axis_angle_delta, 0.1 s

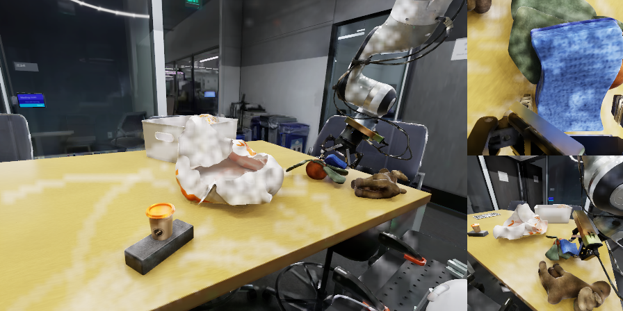R 490 -254 36, 22 50 -84, 79 42 45, 81. Camera 29 545 296, 78 -57 -26, -59 -81 4

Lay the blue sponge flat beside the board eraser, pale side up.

position: 0.1 -0.1 -0.8; rotation: -0.99 -0.10 -0.03 1.5; gripper: 4.1
